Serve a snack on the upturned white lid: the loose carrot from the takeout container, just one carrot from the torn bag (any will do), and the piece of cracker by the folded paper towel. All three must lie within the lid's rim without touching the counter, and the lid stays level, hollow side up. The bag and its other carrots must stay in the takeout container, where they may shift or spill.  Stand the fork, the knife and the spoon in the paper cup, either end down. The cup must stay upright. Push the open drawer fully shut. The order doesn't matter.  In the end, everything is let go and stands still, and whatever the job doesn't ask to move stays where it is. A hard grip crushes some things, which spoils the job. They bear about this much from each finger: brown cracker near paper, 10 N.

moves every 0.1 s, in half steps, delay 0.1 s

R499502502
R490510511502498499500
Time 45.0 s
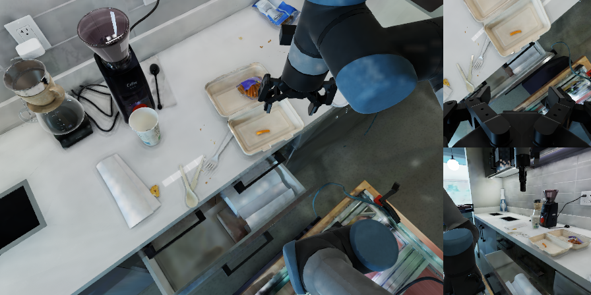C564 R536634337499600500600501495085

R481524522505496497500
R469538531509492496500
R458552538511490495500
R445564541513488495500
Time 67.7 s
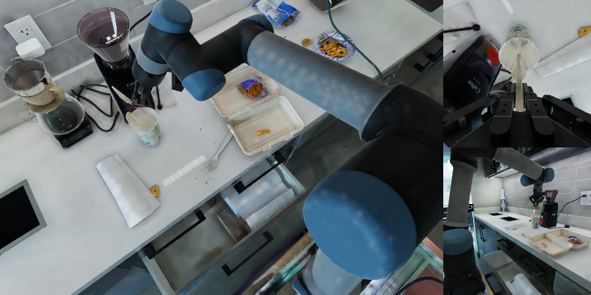C564 R441661362453588496508500400010

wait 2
R498534501
R497604505499500496490
R501666502
R503654497497500495490
R505584495
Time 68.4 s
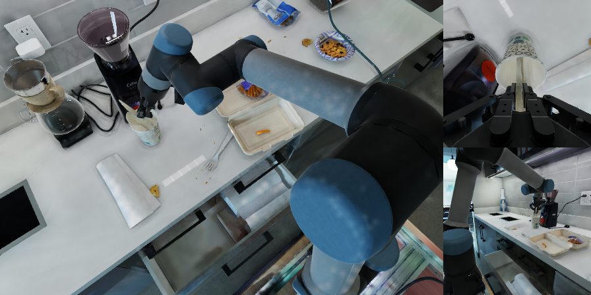C564 R441683362455589496508499400010

R501526498
R500506500
R500506500
R500506500
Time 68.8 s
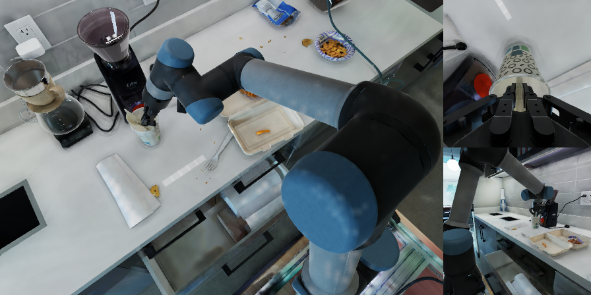C564 R442686362456589495508498400010

hold
hold
hold
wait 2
R500498500500500500516
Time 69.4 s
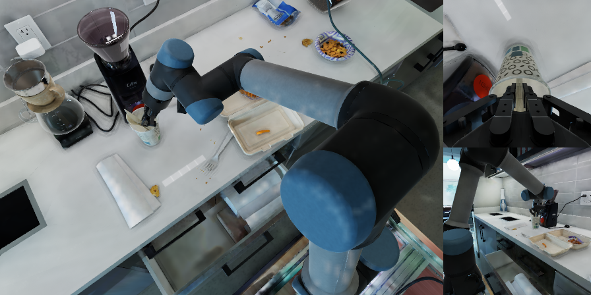C564 R442686362456590495508498400010

R500498500500500500516
R506486500505494495516
R513476501509490487507
R515468502512486482500
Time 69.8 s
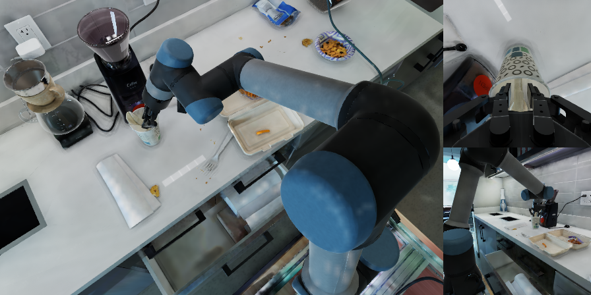C564 R443685362459591496511500401026

R511476501508490490500
R509474502508488490500
R511470501510488489500
R515464502512484484500
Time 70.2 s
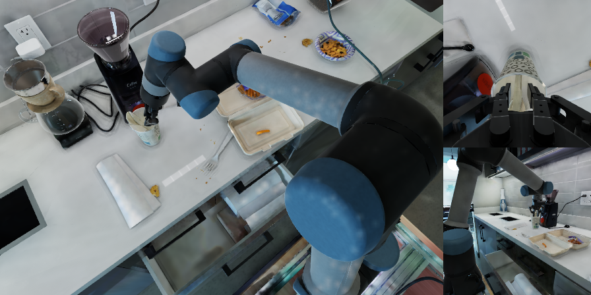C564 R445681362467594498519504402026

R511472501508490490500
R511472501508490490500
R511468503509488487500
R515462502512484484500
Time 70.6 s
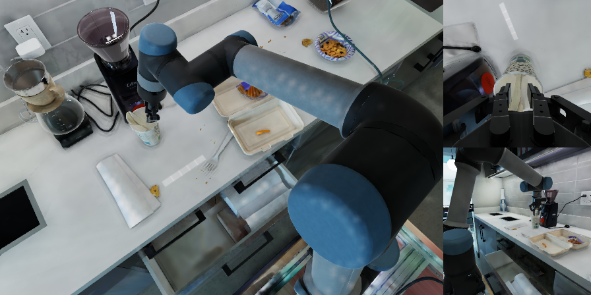C564 R447677363475597501527508404026

R509472502510490489500
R511474501510490489500
R511470501509488487500
R515462502511484485500
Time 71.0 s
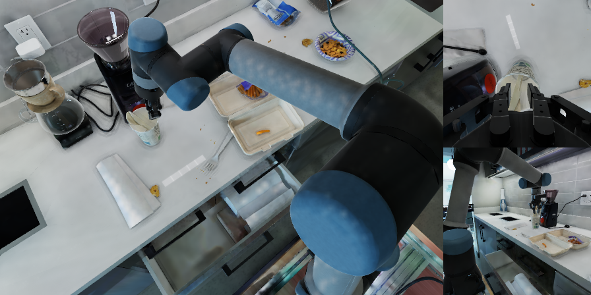C564 R450673363484599505535511407026

R511472501508490490500
R504482501505496495500
R500490500
R498492501
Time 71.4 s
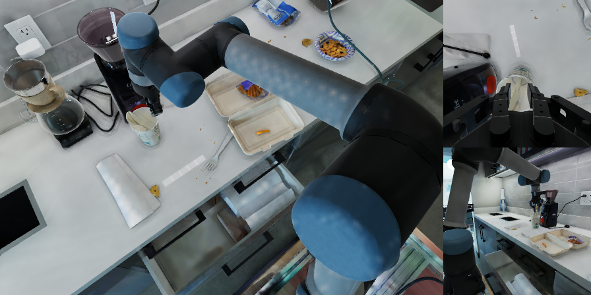C564 R451670363488599508540512409026

R500494500
R500494500
R500496500
hold
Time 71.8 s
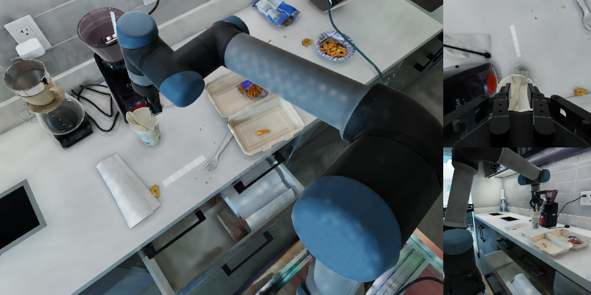C564 R451670363488599508540512409026

hold
R508510498503496497500
R533540491512486489500
R567580480524470473500
R602608469533458460500
R628616460538450449500
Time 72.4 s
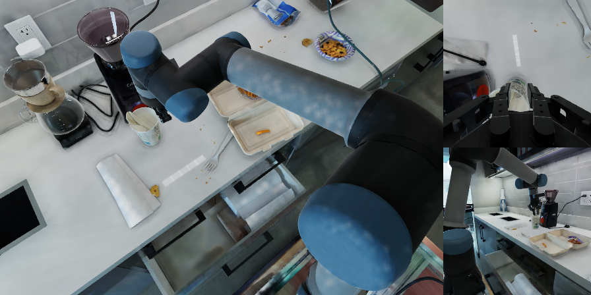C564 R461682360500598519555516418026

R647608453539448444500
R654588449538448440500
R647564451533454444500
R623540458525464454500
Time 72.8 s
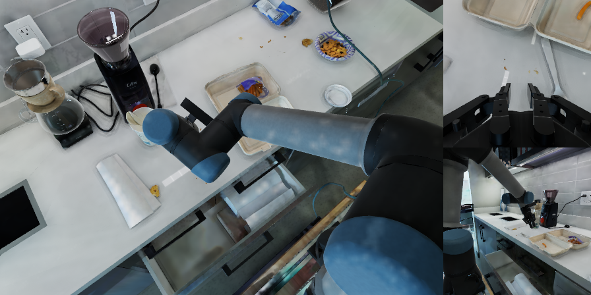C564 R488699352524586546582507444026

R581522471515478471500
R537510484507490488500
R509504496
hold
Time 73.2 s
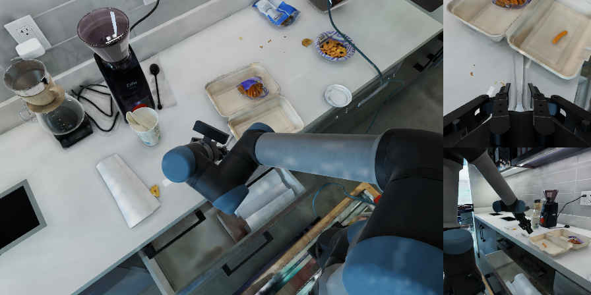C564 R498701348529579554588501452026

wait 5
R500506500
R500510500
R500512500
R502512499
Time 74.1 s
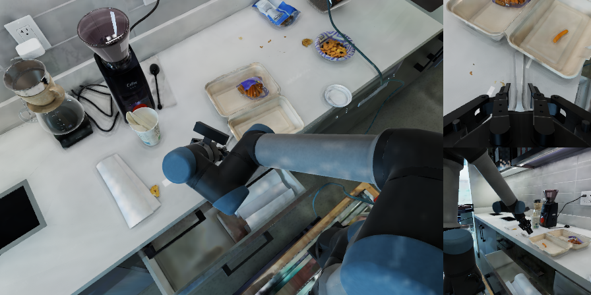C564 R498702348529579554588501452026

R502512499
R502512499
R500510500
R500510500
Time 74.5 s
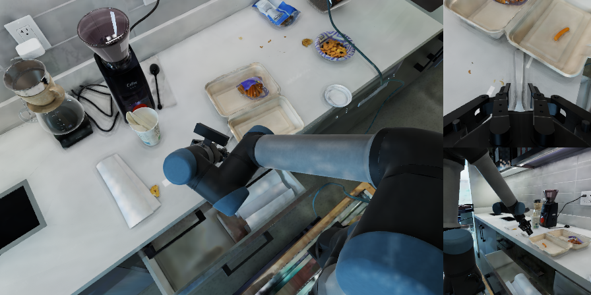C564 R498704348529579554588501452026

R500510500
R500508500
R502508499
R502508499
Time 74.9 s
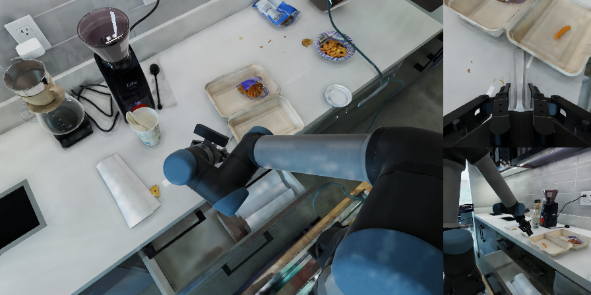C564 R498705348529579554588501452026

R502510499
R500508500
R500508500
R500508500
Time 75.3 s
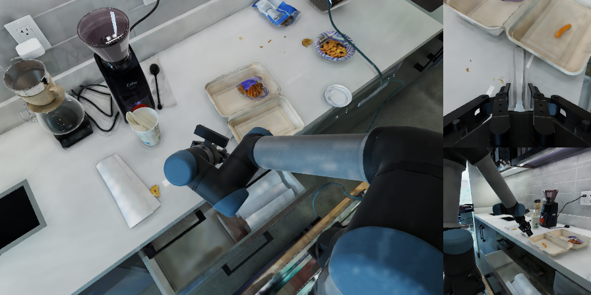C564 R498706348529579554588501452026

R500508500
R502508499
R502508499
R500506500499500498474
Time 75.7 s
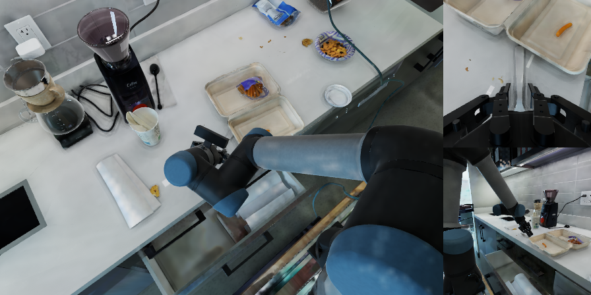C564 R498707348529579554588501452026

R500504500499500498474
R500502500499500498476
R500502500500502500490
R500502500500502500492
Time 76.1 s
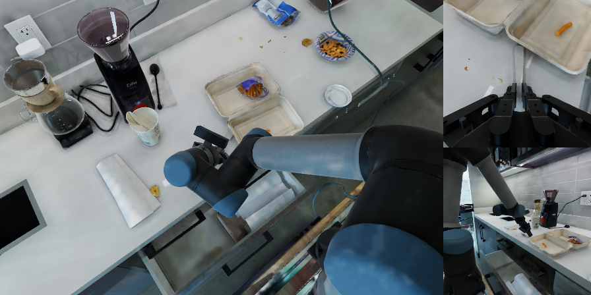C564 R498707348529579554588500452008

R500502500500500500492
R500502500500500500492
hold
hold
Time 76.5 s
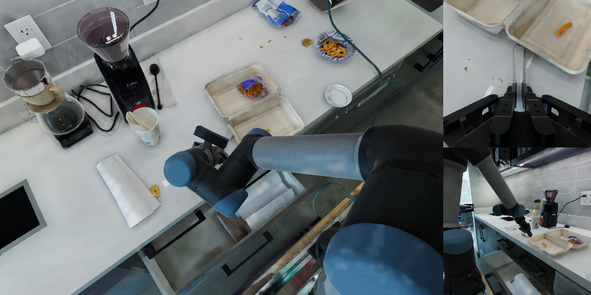C564 R498707348530579554588500452008

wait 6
R490498503499500502493
R462486512493506512493
R424468524488514526493
R388444537483522539493
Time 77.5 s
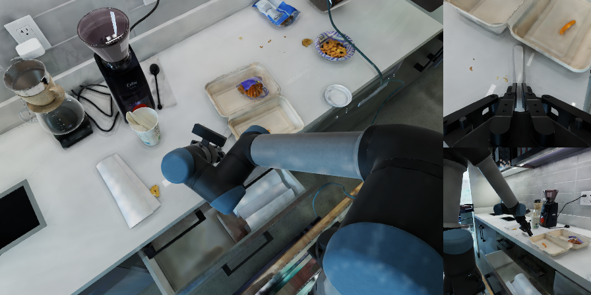C564 R492705350526583550586504449007

R365418544480528549493
R354392544474532552493
R355370540470534553493
R366354535470532553493
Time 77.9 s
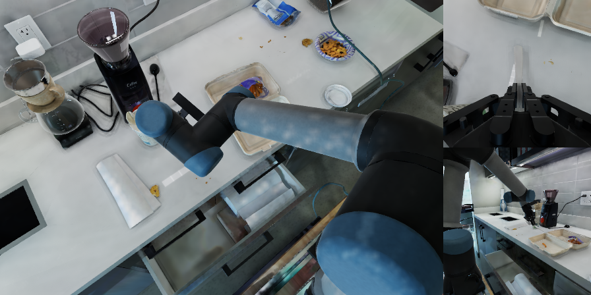C564 R466687357506594533570520432007

R385348526471530549493
R408356518476526541493
R433382511479520530493
R460424506487512520494
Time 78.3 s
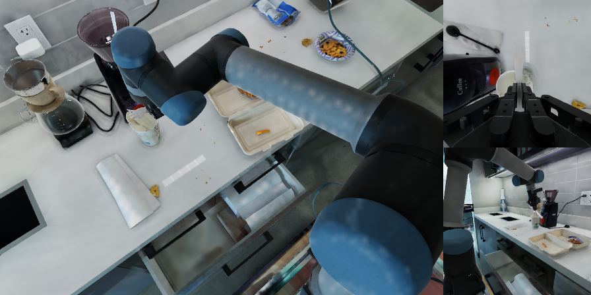C564 R448661361483597518551524418006

R485466504494506508494
R497490503
R501494504
R501496502
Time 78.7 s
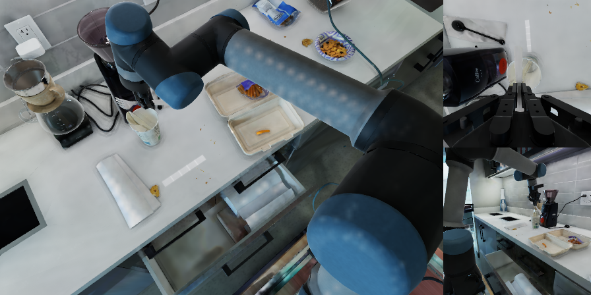C564 R446657361481597516549523416006

hold
R501496502
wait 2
R498498501495506505494
R492502502484518519494
R484504502471534532494
R480500503459544542494
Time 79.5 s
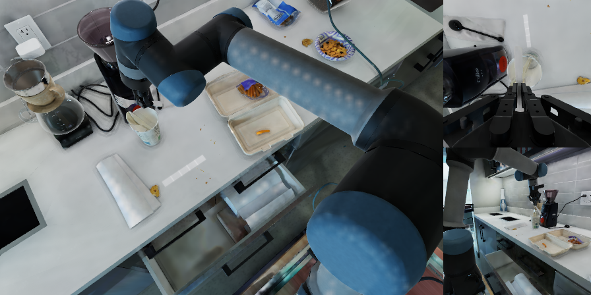C564 R444658361472596510538520410006

R480492503455546543494
R485486504458540536494
R490488503471528524494
R496494501486514510494
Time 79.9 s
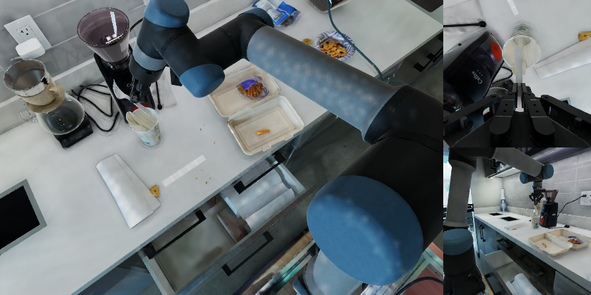C564 R441656362452588496510501401006

R500500500497504503495
hold
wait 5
R501532502
R501598504
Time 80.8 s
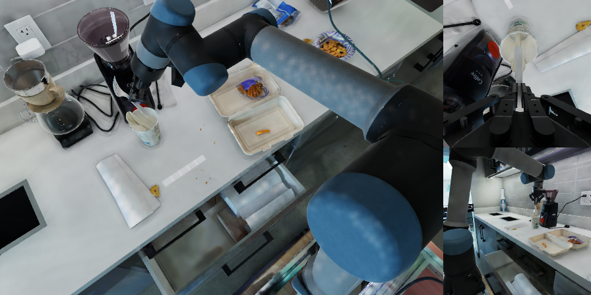C564 R441657362451587496508500400005

R502658501498500501495
R505648497
R505582497
R502524499
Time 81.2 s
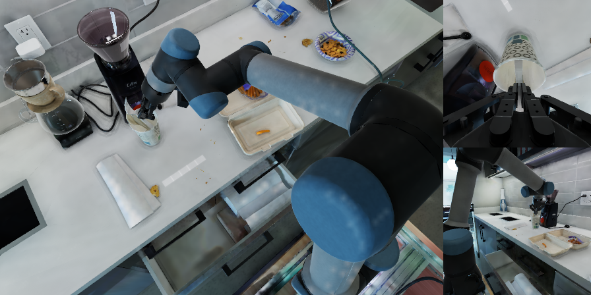C564 R442680362450587495508499400005

R500504500
hold
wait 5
R500500500498500501521
R499498498498500501521
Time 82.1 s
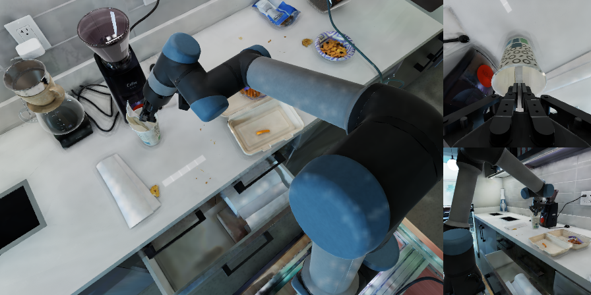C564 R442680362450587495508499400005

R502490491500500500540
R502480485500500500534
R503474479500500500523
R502474477500500500511
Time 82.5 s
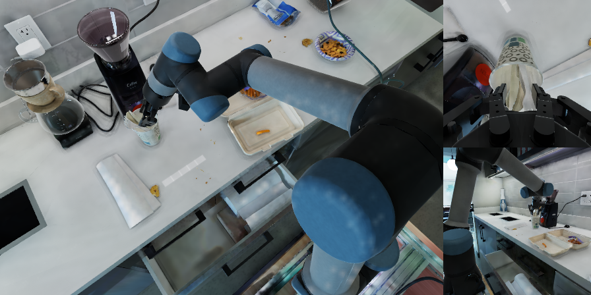C564 R442678360450587494508498400050

R504472476
R505476478
R504476476
R504476476
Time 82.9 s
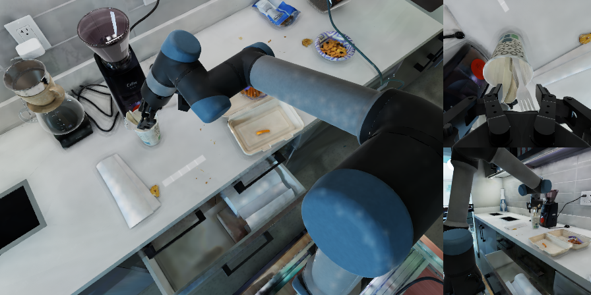C564 R442674356450587495508499400050

R504472474
R504474474
R504474474
R504478476
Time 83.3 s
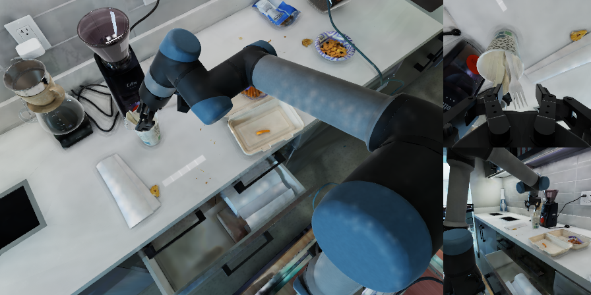C564 R443669352450587495508499400050

R504486484
R502494491
R501498498
R501498498
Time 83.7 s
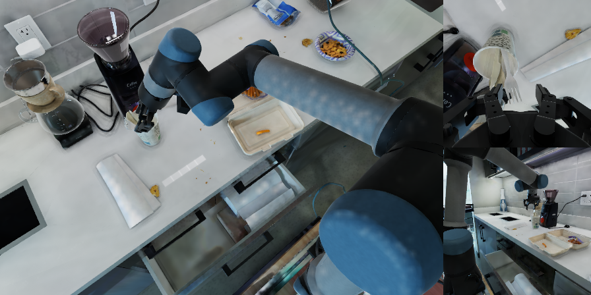C564 R443667351450587495508499400050

R501498498
R501498498
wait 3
R499518482502494493500
R499566440509478477500
R504622387518454456500
R517660351524434442500
R534658344525424438500
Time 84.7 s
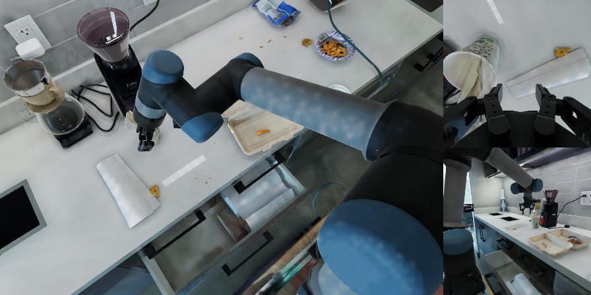C564 R444685334473596494532503405050

R541632365523430444500
R535586410515450463500
R518540458506476484500
R506512490501494496500
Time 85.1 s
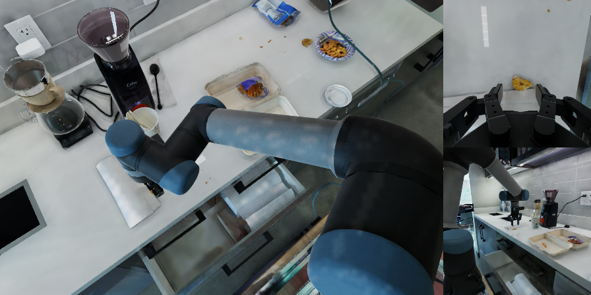C564 R450702315499600500563501422050

R499504498
R500504500
hold
hold
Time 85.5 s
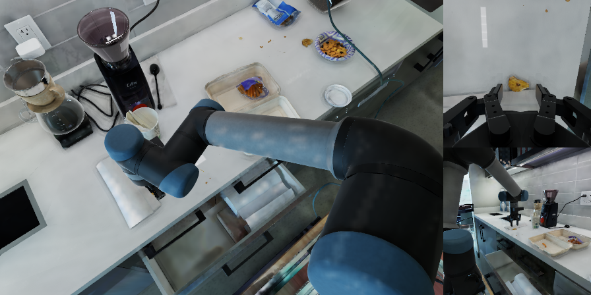C564 R450703315500600500563500422050

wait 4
R498506501
R498510501
R500514500
R502512499
R502514499
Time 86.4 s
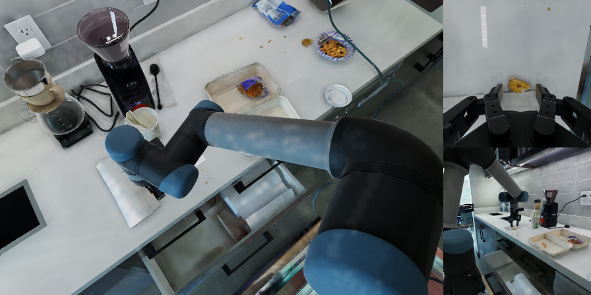C564 R450704315500600500563500422050

R502512499
R502512499
R502510499
R502510499
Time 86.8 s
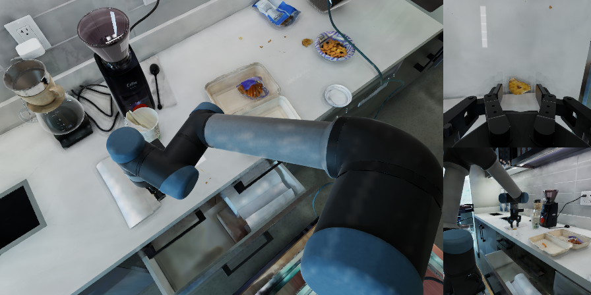C564 R450706315500600500563500422050

R502510499
R504510499
R504510499
R504508499500502500500
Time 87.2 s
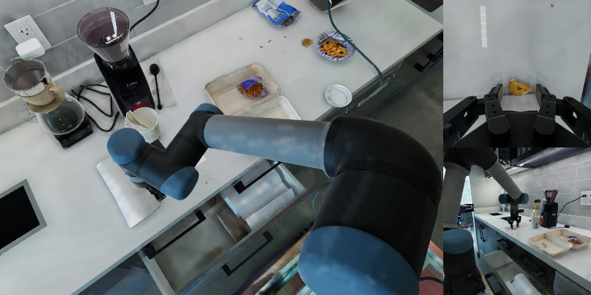C564 R450707315500600500563500422050

R502508499
R502508499
R502508499
R504508499
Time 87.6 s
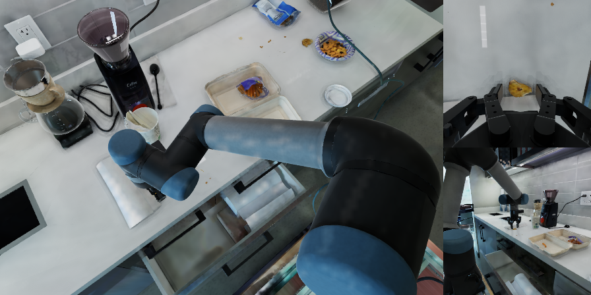C564 R450708315499600500562501422050

R504508499
R504510499
R502508499
R502506499
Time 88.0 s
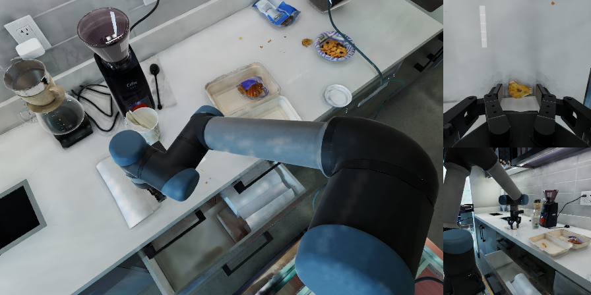C564 R450709315500600500562501422050

R502504499
hold
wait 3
R502500499499502498487
R500500500499502498487
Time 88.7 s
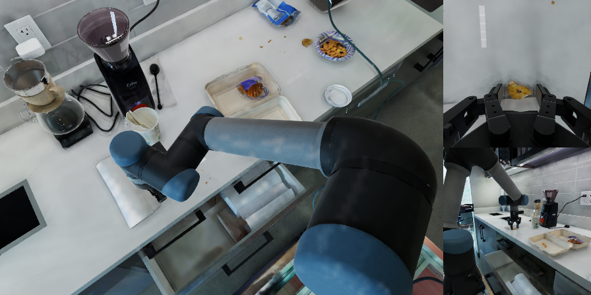C564 R450710315500600500562500421048

R500500500500500500489
hold
hold
hold
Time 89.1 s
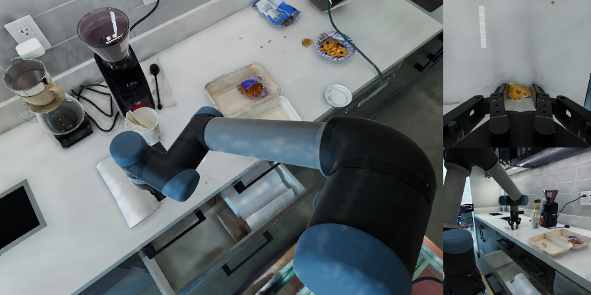C564 R450710315500600500562500421037

hold
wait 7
R504486507
R512460522
R516450529
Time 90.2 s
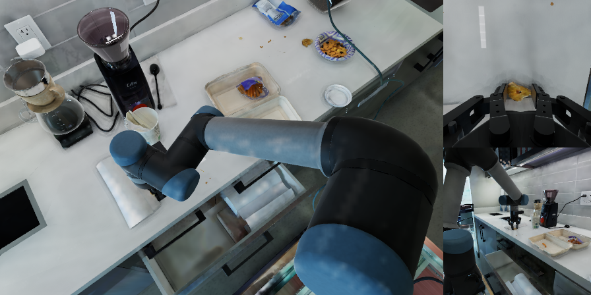C564 R451707316500600500562500421037

R509466520
R502490508
hold
hold
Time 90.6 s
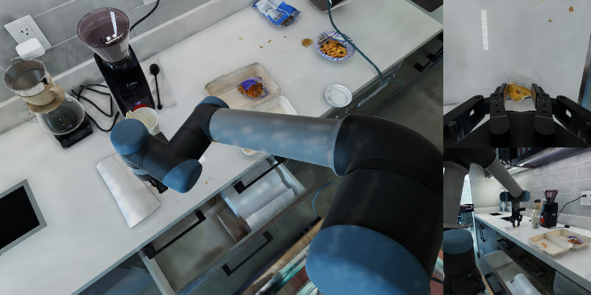C564 R452703319500600500562500421037

hold
R510498514500504500500
R538492552500516500500
R582484601498534501500
R629478640498550501500
R673474657498562501500
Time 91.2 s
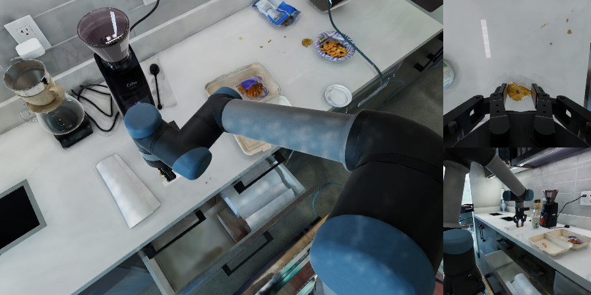C564 R464701334499600500547500412037

R706474657499570498500
R729476643498574501500
R737480618498576501500
R733484586498574501500
